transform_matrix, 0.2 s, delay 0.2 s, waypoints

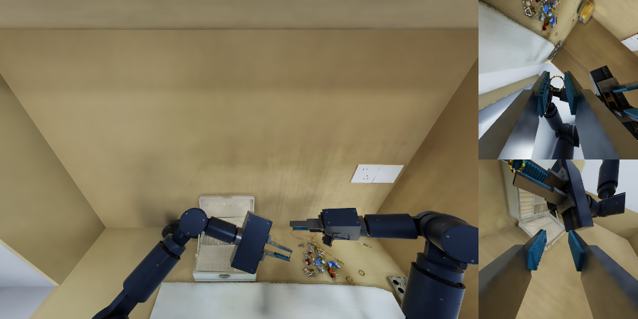R 466 -175 278, 30 87 -39, -30 48 83, 29. L 425 -149 195, -14 -93 -35, 59 -36 72, 19. Base. Camera 145 1 716, 85 0 -52, 0 -100 0
right matrix: -0.906 -0.302 0.297 0.466 0.126 0.476 0.870 -0.175 -0.404 0.826 -0.393 0.278; gripper: 0.029
left matrix: 0.793 0.593 -0.141 0.425 0.106 -0.362 -0.926 -0.149 -0.600 0.719 -0.350 0.195; gripper: 0.019
base: 0.000 0.000 0.000

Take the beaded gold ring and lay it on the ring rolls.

right matrix: -0.906 -0.302 0.297 0.467 0.126 0.476 0.870 -0.176 -0.405 0.826 -0.393 0.278; gripper: 0.028
left matrix: 0.994 -0.075 -0.077 0.416 -0.107 -0.710 -0.696 -0.109 -0.002 0.701 -0.714 0.125; gripper: 0.012
base: 0.000 0.000 -0.001
